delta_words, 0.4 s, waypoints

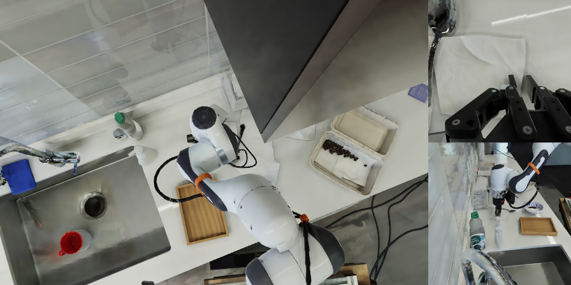R -33 1269 228, 0 100 0, -99 0 -14, 21. Camera 1285, 0 99 17, 100 0 0

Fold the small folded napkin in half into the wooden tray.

R up 4 near 1 close 20
